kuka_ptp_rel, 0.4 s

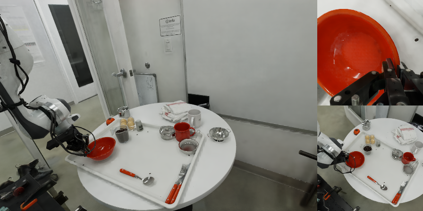R joints 36 34 -8 -134 -62 163 46, 416 206 59, 22 -25 -94, -67 67 -33, 5. Camera 136 -516 578, 72 54 -43, 54 -83 -14

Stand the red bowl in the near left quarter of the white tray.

PTP_REL {A1 0.30, A2 -0.53, A3 -0.20, A4 -0.50, A5 -0.49, A6 -0.11, A7 0.30}
GRIP(34.1)
